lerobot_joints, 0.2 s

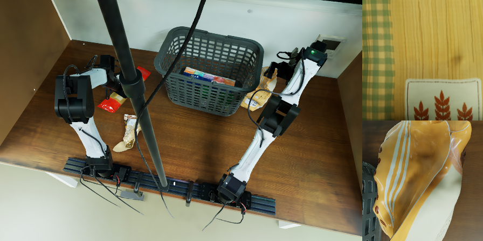R joints -24 140 149 -79 -25 -14, 516 -401 194, 46 25 -85, 0 -96 -29, 118. L joints 11 102 63 -28 14 33, 399 294 75, 42 -17 -89, -38 -93 0, 76. Camera -222 -116 963, 49 10 -86, 20 -98 0
{"right_j1.pos": -23.6, "right_j2.pos": 139.7, "right_j3.pos": 148.6, "right_j4.pos": -79.0, "right_j5.pos": -24.7, "right_j6.pos": -14.0, "right_grip.pos": 99, "left_j1.pos": 11.3, "left_j2.pos": 102.4, "left_j3.pos": 63.1, "left_j4.pos": -28.1, "left_j5.pos": 13.5, "left_j6.pos": 33.4, "left_grip.pos": 64}

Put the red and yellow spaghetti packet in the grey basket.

{"right_j1.pos": -23.6, "right_j2.pos": 139.7, "right_j3.pos": 148.6, "right_j4.pos": -79.0, "right_j5.pos": -24.7, "right_j6.pos": -14.0, "right_grip.pos": 100, "left_j1.pos": 10.1, "left_j2.pos": 99.7, "left_j3.pos": 70.4, "left_j4.pos": -35.8, "left_j5.pos": 15.2, "left_j6.pos": 28.9, "left_grip.pos": 30}
